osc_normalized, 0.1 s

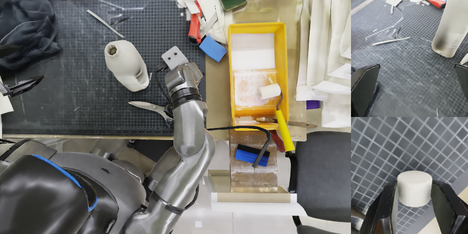R 324 -35 0, 4 9 -100, 91 -41 0, 30. L 156 275 205, 74 -30 -61, -36 -93 3, 82. Camera 230 -93 698, -2 5 -100, 50 -86 -5

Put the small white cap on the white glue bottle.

[-0.005, 0.009, 0.087, 0.047, 0.004, 0.020, 1.00, 0.000, 0.000, 0.000, 0.000, 0.000, 0.000, -1.00]
